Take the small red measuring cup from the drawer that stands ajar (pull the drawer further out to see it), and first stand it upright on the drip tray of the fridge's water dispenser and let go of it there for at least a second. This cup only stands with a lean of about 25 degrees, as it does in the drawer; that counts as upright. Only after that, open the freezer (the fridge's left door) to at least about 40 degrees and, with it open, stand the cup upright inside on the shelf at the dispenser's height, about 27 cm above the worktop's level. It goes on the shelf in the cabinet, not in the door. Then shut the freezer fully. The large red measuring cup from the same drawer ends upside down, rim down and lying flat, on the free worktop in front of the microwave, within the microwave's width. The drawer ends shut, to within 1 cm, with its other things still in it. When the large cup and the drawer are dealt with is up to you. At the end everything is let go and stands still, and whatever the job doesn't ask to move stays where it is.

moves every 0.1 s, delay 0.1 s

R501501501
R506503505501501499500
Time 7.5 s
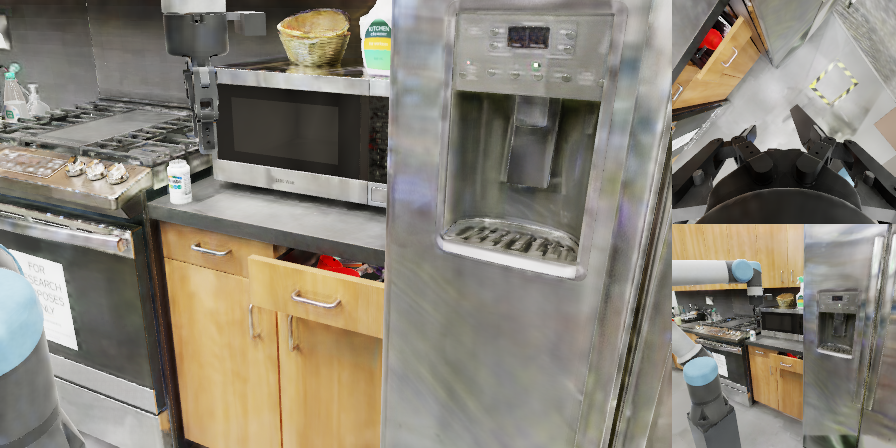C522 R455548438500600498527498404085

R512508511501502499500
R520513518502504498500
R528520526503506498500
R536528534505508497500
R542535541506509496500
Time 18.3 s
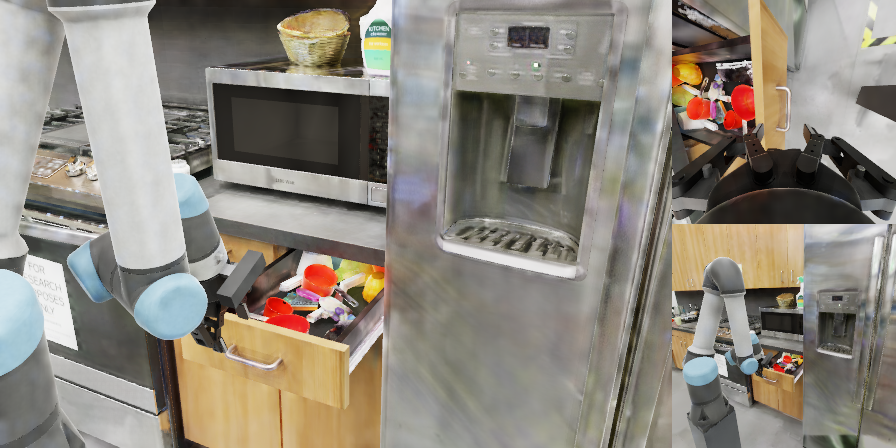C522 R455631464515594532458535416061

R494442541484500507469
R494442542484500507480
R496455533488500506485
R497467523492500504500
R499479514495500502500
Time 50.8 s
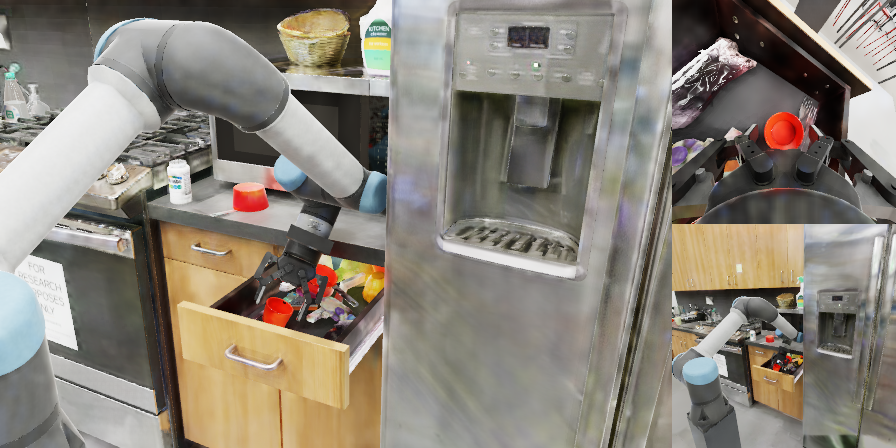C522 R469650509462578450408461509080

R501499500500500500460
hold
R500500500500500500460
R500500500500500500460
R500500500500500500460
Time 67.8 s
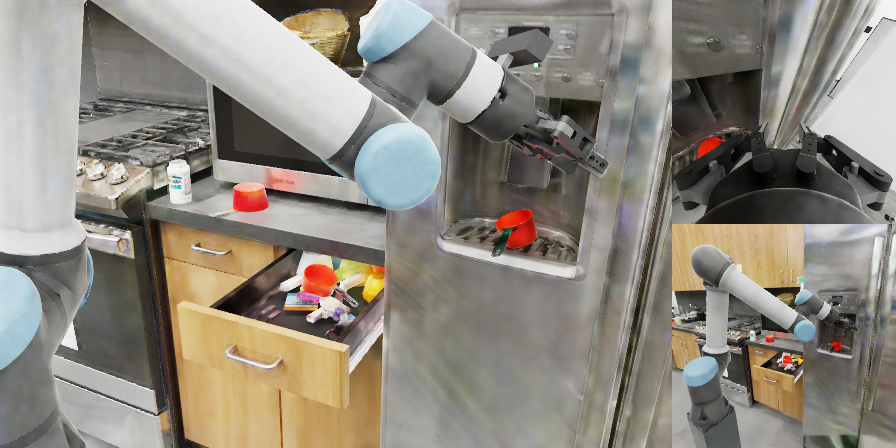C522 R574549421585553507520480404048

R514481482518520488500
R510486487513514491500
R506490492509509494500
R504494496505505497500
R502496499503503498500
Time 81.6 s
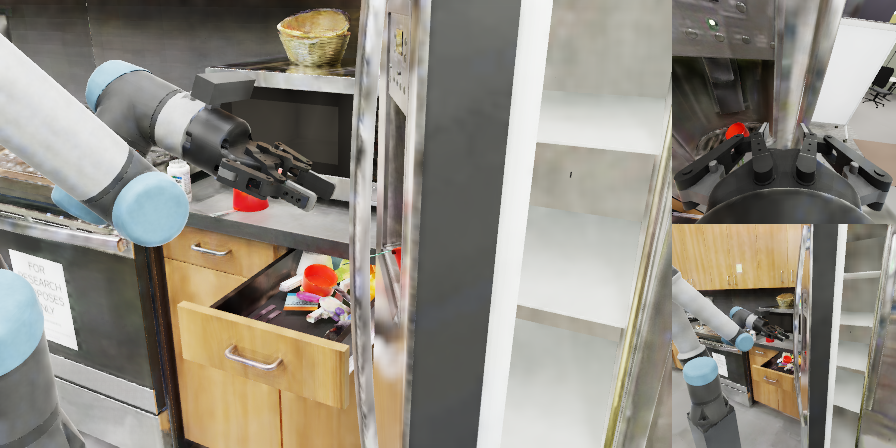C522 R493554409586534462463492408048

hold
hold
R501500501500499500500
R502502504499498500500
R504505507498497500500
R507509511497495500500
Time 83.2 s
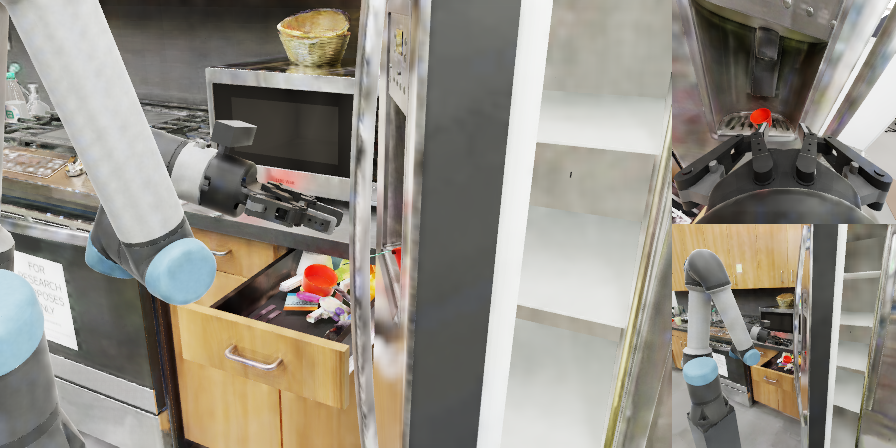C522 R497568422594527479485478404048

R493530518489487495500
R491528516489488495500
R489525513489489495500
R489522510490490495500
R489518508492491496500
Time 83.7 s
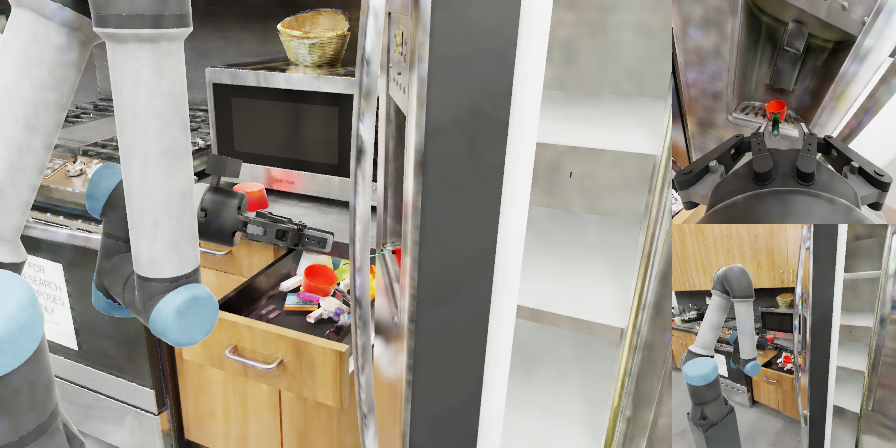C522 R495577428598520490497468405048

R491514506493493497500
R493510504495495498500
R495507502497497498500
R497504501
R499503500
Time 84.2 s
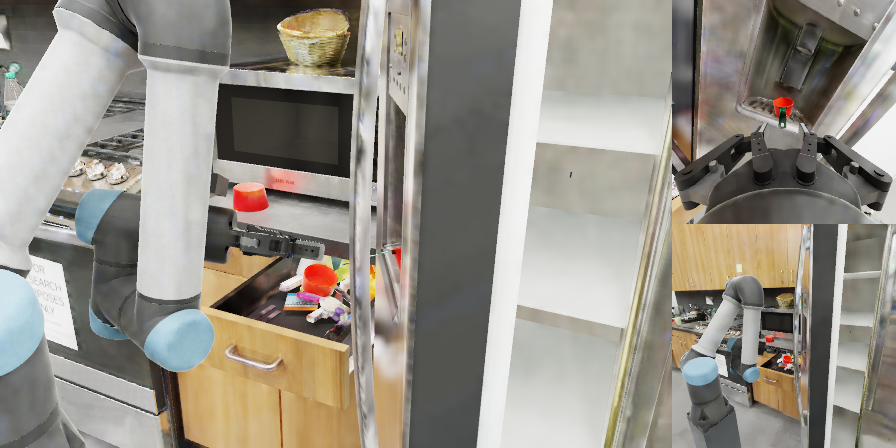C522 R492581429599516496502462407048

hold
hold
hold
hold
hold
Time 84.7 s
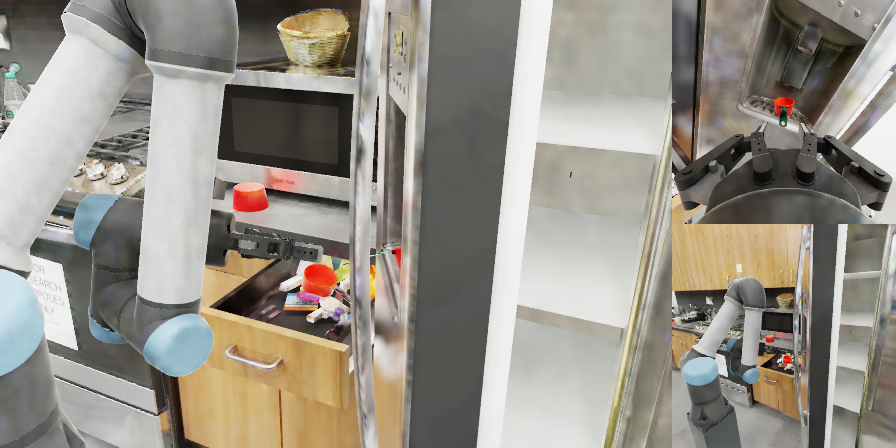C522 R492582429599515496502462408048

hold
R511503500
R532509498
R542513497500499500500
R537511497
R527508497
R515504498
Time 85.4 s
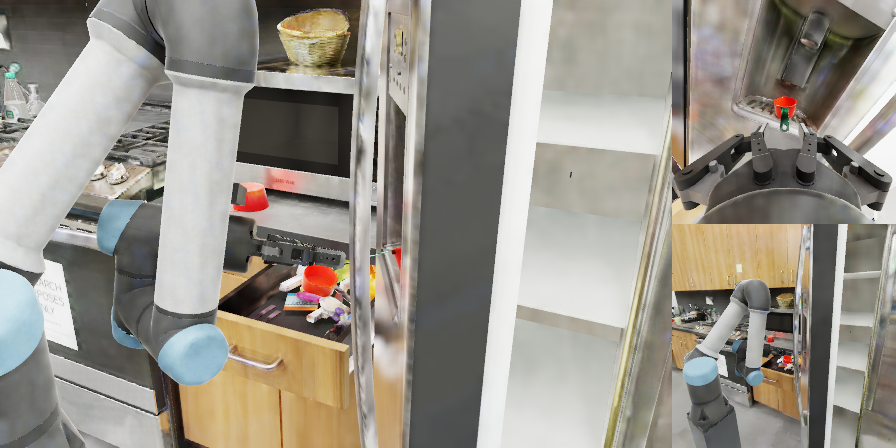C522 R500584429599515497503462408048

R507502499
R503501499
hold
hold
hold
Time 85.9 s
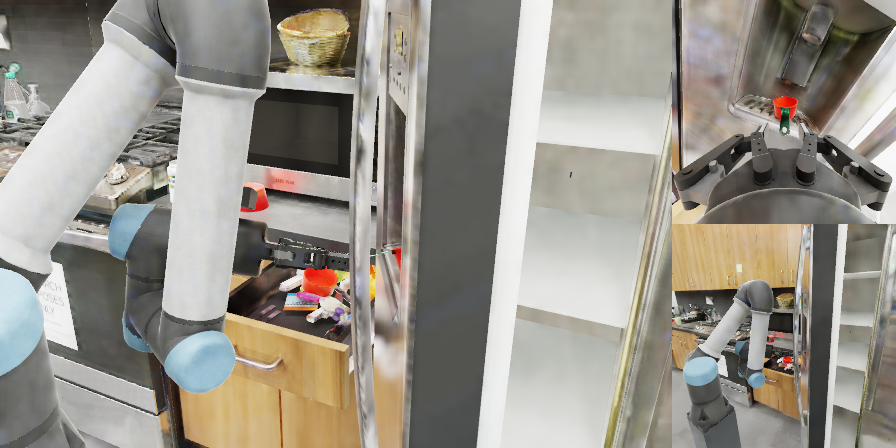C522 R503585429599515497503462408048

hold
hold
R499499500500500500460
R499499500500500500460
R500499500500500500460
hold
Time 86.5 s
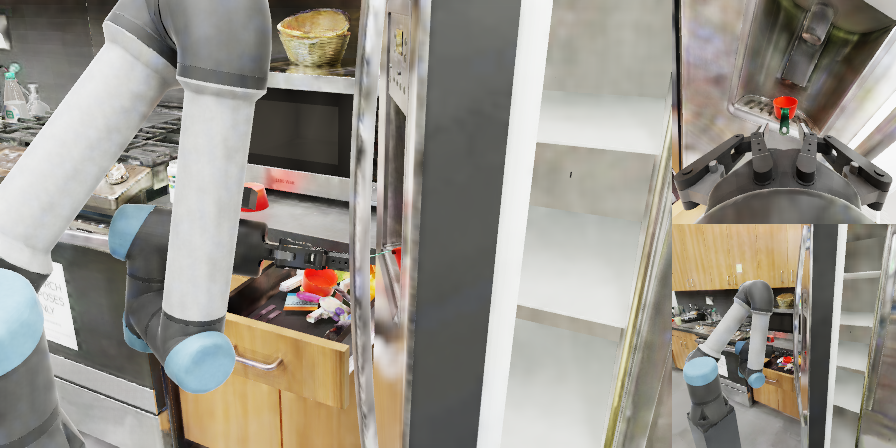C522 R503585429599515497503462408042

R500499500500500500464
R500499500500500500479
R500499500500500500486
R500500500501500500486
R500494500501500500486
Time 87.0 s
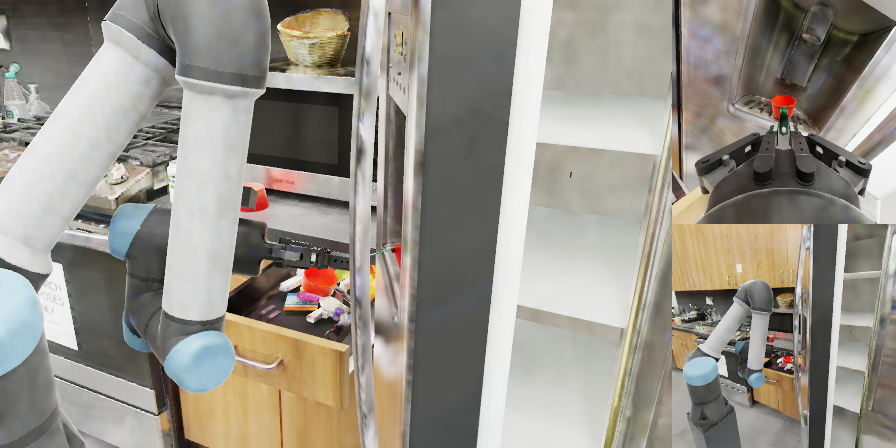C522 R503585429599515497503462408014

R499488500
R490474500500500506490
R481461499499500513490
R471453498498500520490
R466450498498500524490
R467460496499500521490
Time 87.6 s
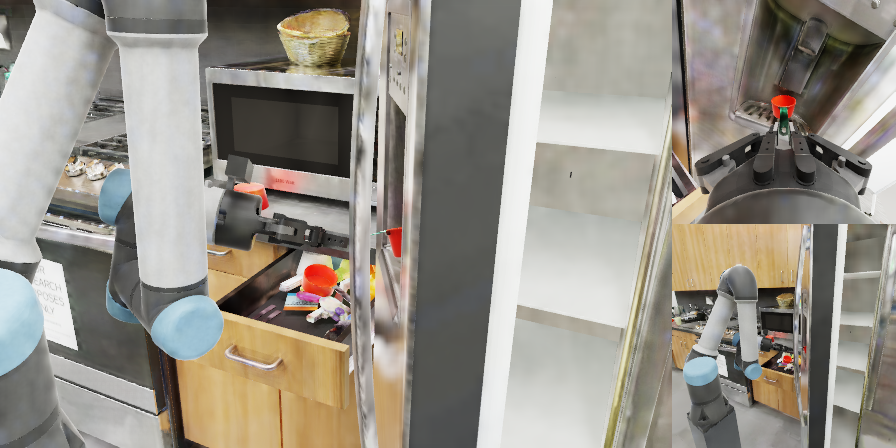C522 R500576429597524497507462408014

R466461496499501522490
R470469496499501518490
R469467496499500519490
R474473497499500516490
R481480498499500511490
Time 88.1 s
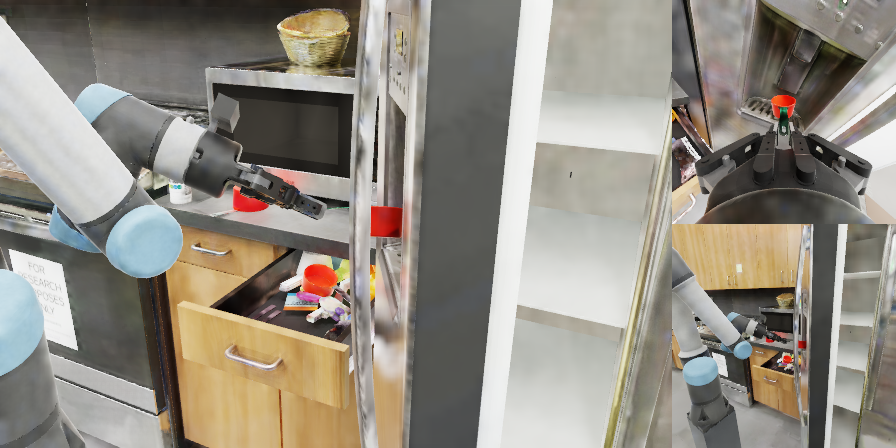C522 R491565428590543496514462409014

R488487499500500507490
R494493500500500504490
R498496501
R499498501
R500498501
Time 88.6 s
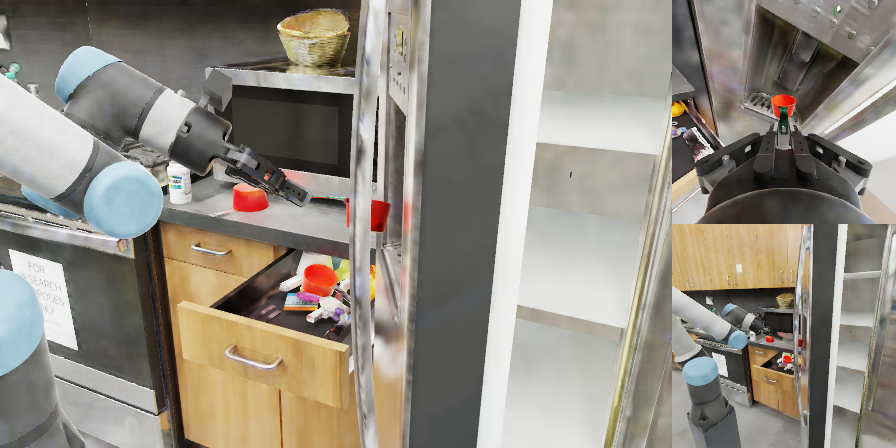C522 R487561427586550495517462409014

hold
hold
hold
hold
hold
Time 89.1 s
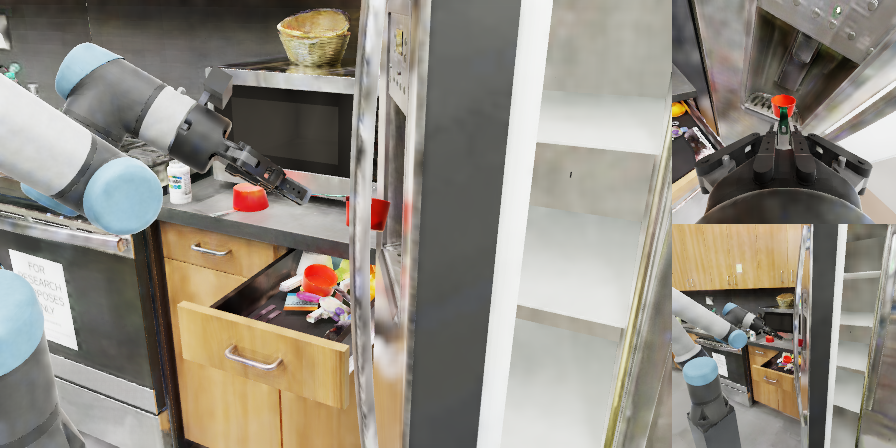C522 R487560427586551496517463409014

hold
R501502498501501500490
R501505494503503502490
R502510487508507506490
R501516479513511510490
R499523471519516514490
R495529465524521517490
R489534462528526519490
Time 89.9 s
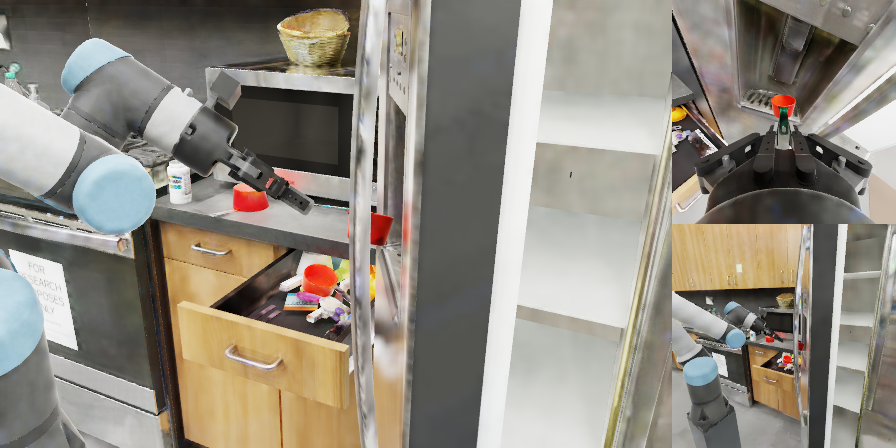C522 R487563423582557494512473405014

R483538461532530521490
R476540462535534522490
R471540466536536522490
R468539472536537521490
R467536478534536519490
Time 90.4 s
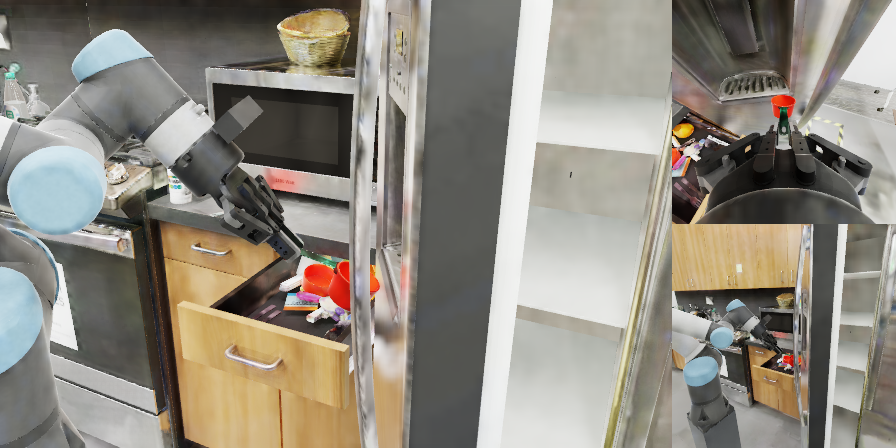C522 R483573412565576493484505401014

R469532485531533517490
R473527490526529514490
R479520494519522511490
R486514497512514507490
R491509498507508504490
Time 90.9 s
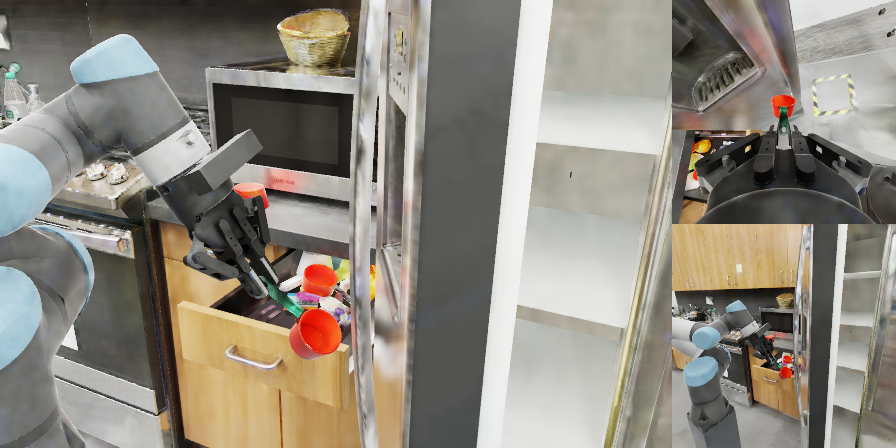C522 R475582407549587499452527417014

R495506499503504502490
R497504499502502502490
R498503500
R498503500
R498502500
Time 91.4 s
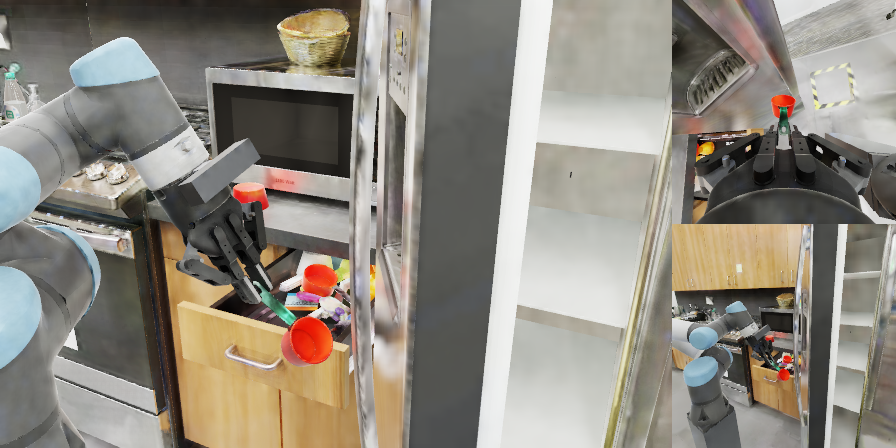C522 R474583407547589501447529420014

hold
hold
R501502499500502501490
R502507496503506505490
R505514491506512511490
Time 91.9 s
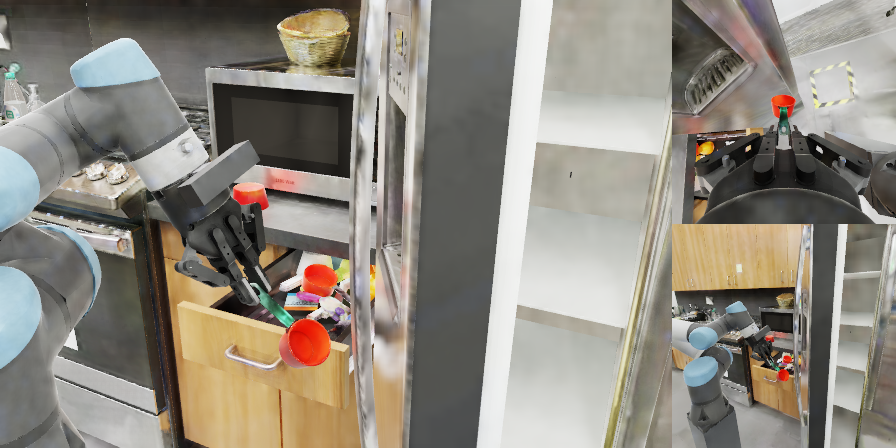C522 R473584407546589501446529421014

R507522485511521519490
R508529479516530527490
R508534474522541535490
R508537470527550541490
R507536467533560547490
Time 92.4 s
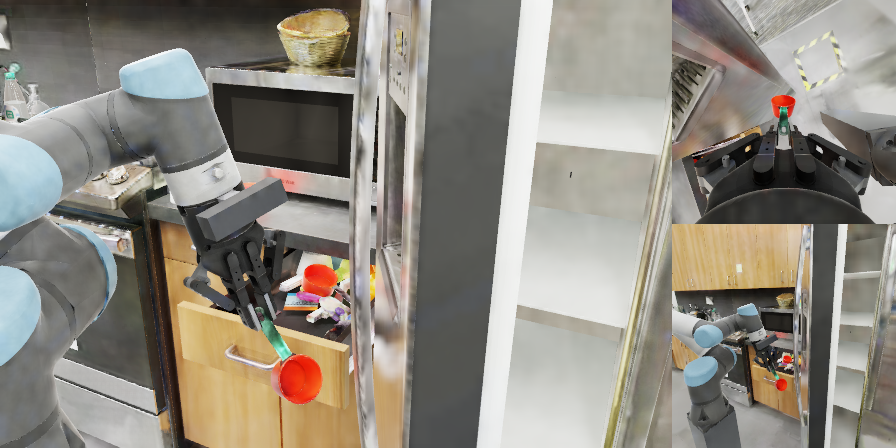C522 R475591402525597504423522440014

R508531465537568551490
R510524463541575555490
R514516460544580557490
R520507455547583559490
R525498448550584560490
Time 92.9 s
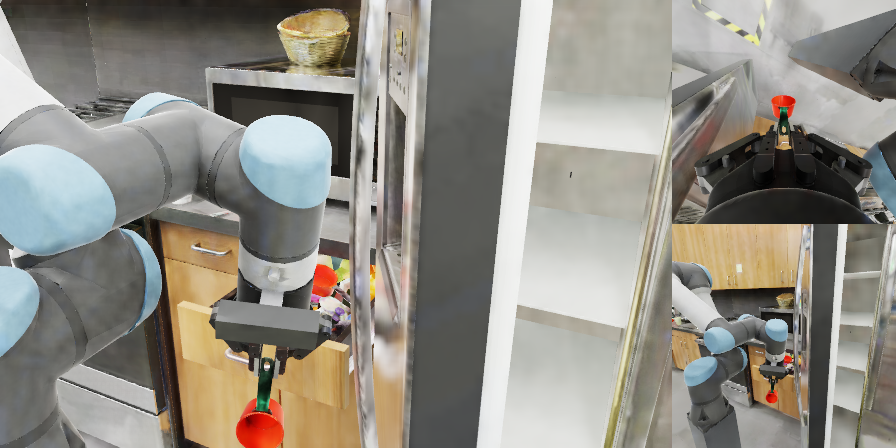C522 R478600392484591538402480509014

R531491439553583560490
R534487428555580559490
R534485418556575556490
R531485409556569552490
R526488405555562546490
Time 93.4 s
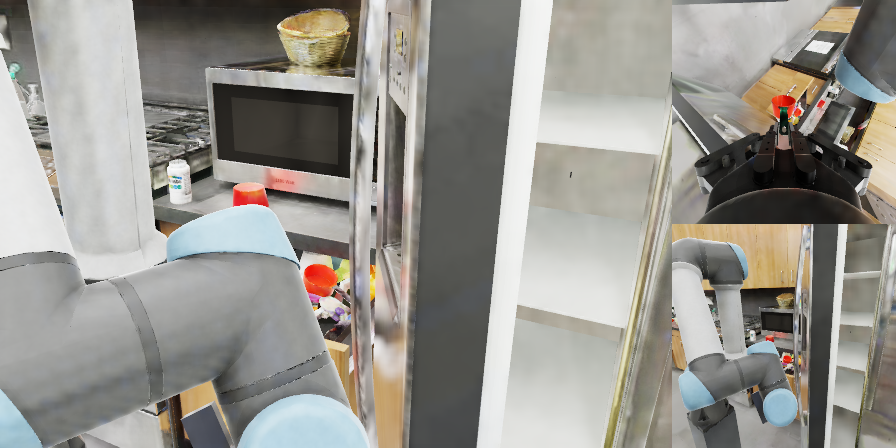C522 R487598374496546589466416542014

R519491406551553540490
R513495412546544532490
R507498425538535525490
R503500443528525517490
R501501462518516511490
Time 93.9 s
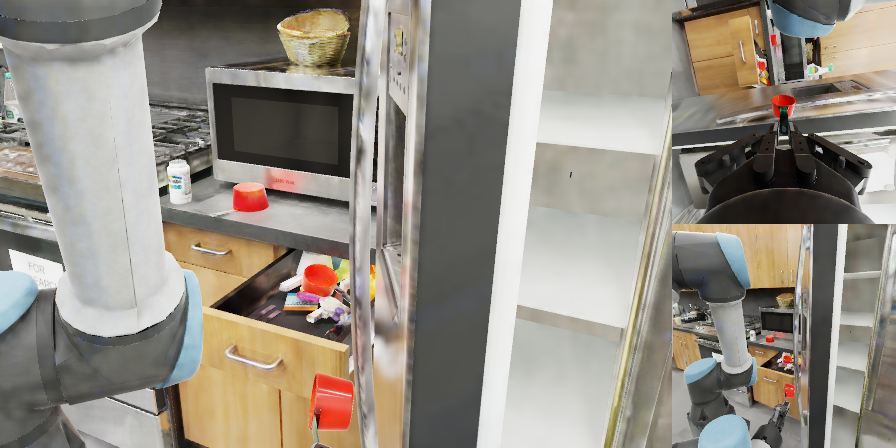C522 R494595348536505593518402499014

R500501478511509506490
R500501488506504503490
R500501494503502501490
R500501497
R500502498
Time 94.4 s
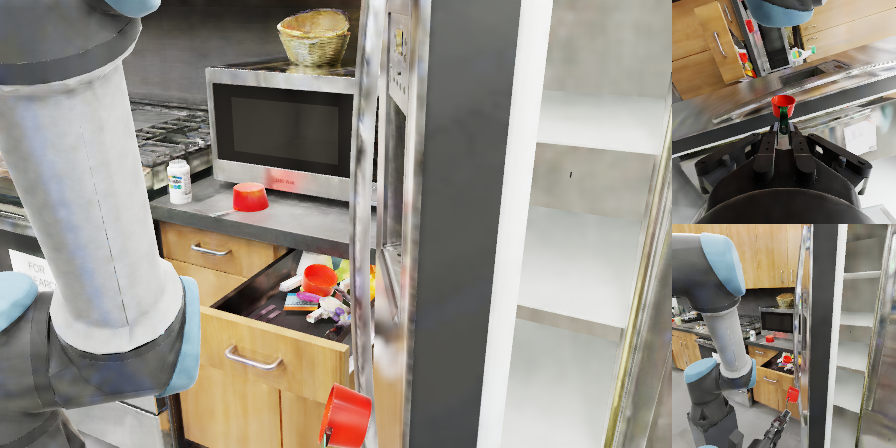C522 R494595341546497589525404484014

hold
hold
R504499499
R516493499501499502490
R535485500503499504490
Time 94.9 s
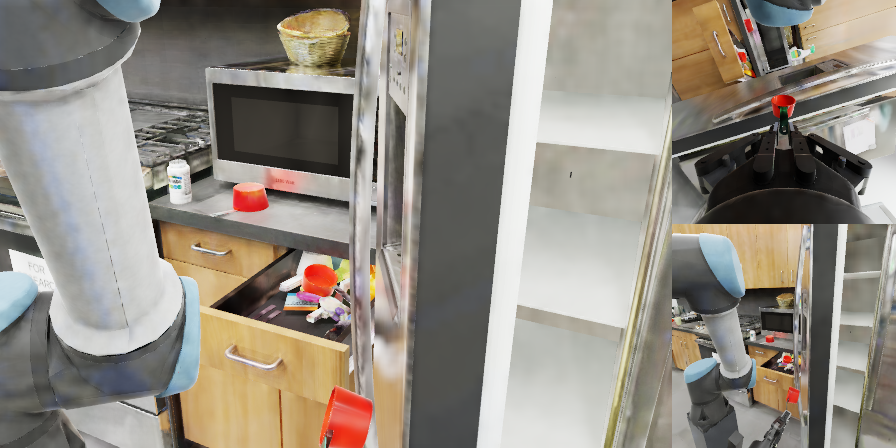C522 R495596340546497589525405484014

R559474502506499507490
R584463508508498510490
R608452519510498513490
R628442535512498516490
R604453533509498514490
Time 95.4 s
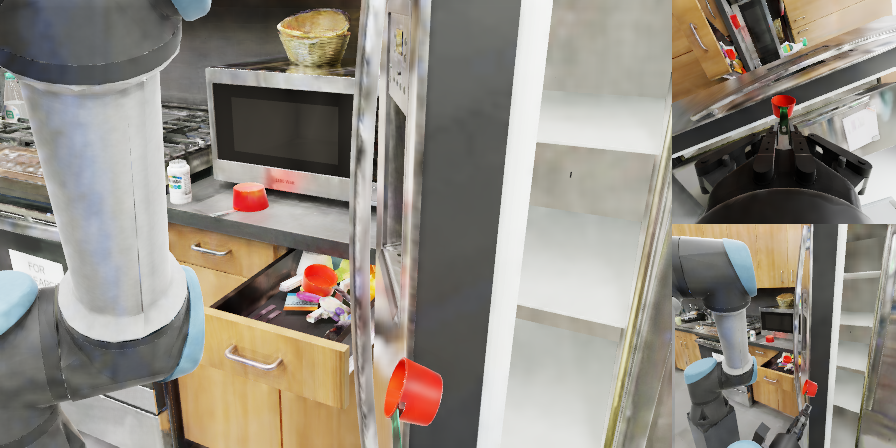C522 R514587342546495589532408478014

R613447551509498516490
R582461543506498512490
R596452563507498515490
R607444587508498518490
R587453576506498515490
